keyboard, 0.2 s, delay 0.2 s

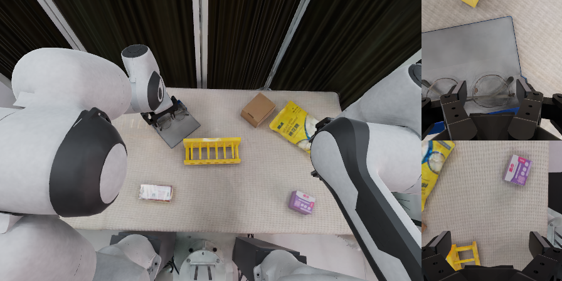R 294 569 162, -3 100 -4, -11 -5 -99, 85. L -151 809 373, 9 98 -15, -84 0 -54, 57. Camera 867, 3 94 34, 100 -4 0

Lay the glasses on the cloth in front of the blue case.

L> f6
